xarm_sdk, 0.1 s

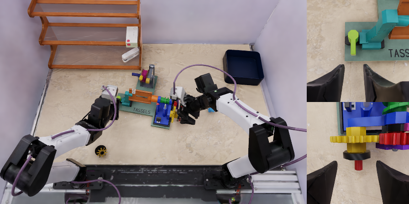R 264 -127 90, 10 64 -76, 98 -21 -5, 62. L 312 180 73, 84 -19 -50, -21 -98 1, 32. Camera -154 12 966, 48 -1 -88, 0 -100 1
right.set_servo_cartesian([264.3, -126.8, 89.9, -176.5, -40.2, 75.6])
right.set_gripper_position(592)
left.set_servo_cartesian([312.3, 179.7, 73.0, 179.2, -59.7, -11.5])
left.set_gripper_position(300)

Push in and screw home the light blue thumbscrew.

right.set_servo_cartesian([263.2, -139.5, 113.6, -178.2, -41.2, 77.2])
right.set_gripper_position(595)
left.set_servo_cartesian([312.3, 179.9, 72.8, 179.3, -59.6, -11.5])
left.set_gripper_position(302)
